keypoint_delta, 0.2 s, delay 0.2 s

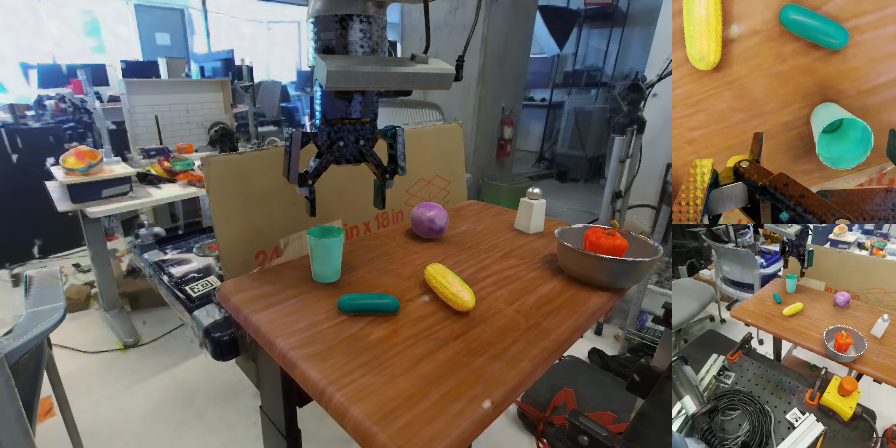R 11 158 463, -1 100 -4, -94 -2 -35, 88. Camera 253, 0 35 94, 100 1 0

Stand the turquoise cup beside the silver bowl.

R475510503502498511504504506
